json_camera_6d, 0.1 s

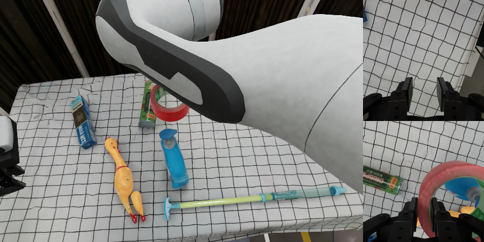R -41 -102 605, 0 50 86, 30 82 -48, 14. L -381 131 546, 0 50 87, 39 80 -46, 28. Camera 851, 0 -50 -87
{"right": {"position": [-0.041, -0.102, 0.605], "rotation": [0.953, -0.261, 0.152, 0.302, 0.824, -0.479], "gripper": 0.014}, "left": {"position": [-0.381, 0.131, 0.546], "rotation": [0.922, -0.336, 0.191, 0.387, 0.799, -0.460], "gripper": 0.028}}

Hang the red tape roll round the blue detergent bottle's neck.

{"right": {"position": [-0.044, -0.083, 0.588], "rotation": [0.950, -0.273, 0.150, 0.311, 0.823, -0.475], "gripper": 0.000}, "left": {"position": [-0.381, 0.131, 0.546], "rotation": [0.922, -0.336, 0.191, 0.387, 0.799, -0.460], "gripper": 0.028}}
